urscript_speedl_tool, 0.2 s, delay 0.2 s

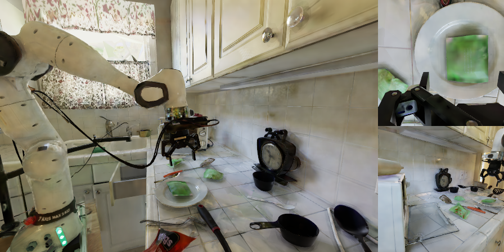R -28 232 563, 11 99 2, -95 11 -30, 88. Camera 368, 0 15 99, 100 2 0

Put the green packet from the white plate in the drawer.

speedl(in_tool([-0.001, 0.002, 0.008, -0.01, 0.02, 0.00]), a=5)
rq_move(0)
